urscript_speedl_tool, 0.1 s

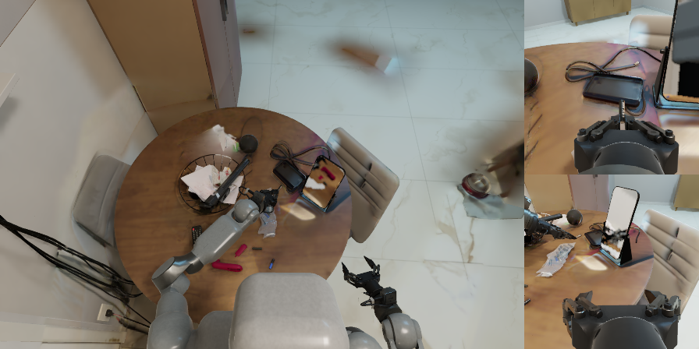R 318 1146 278, -21 56 80, 97 0 25, 89. L 43 1256 626, 45 61 65, 82 1 -58, 9. Camera 1325, -2 87 50, 100 2 0

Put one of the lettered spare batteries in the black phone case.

speedl(in_tool([0.000, 0.000, 0.000, 0.00, 0.00, 0.00]), a=5) # right
rq_move(0) # right
speedl(in_tool([0.060, 0.056, 0.130, 0.04, 0.09, -0.16]), a=5) # left
rq_move(255) # left
